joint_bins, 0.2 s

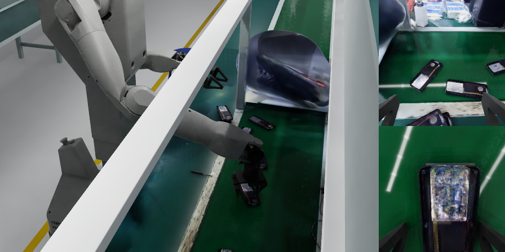R joints -45 -26 57 42 33 17 69, 675 -257 12, -7 12 -99, 89 46 -1, 76. L joints -31 3 3 -125 5 26 1, 442 244 208, 93 -1 -38, 0 -100 3, 89. Torso joints -189. Base. Head 0 66. Camera 900 -1669 1150, -26 82 -51, 95 31 0

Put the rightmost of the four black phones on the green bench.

127 129 128 125 129 129 127 129 128 128 128 128 128 128 128 252 128 128 128 128 128 128
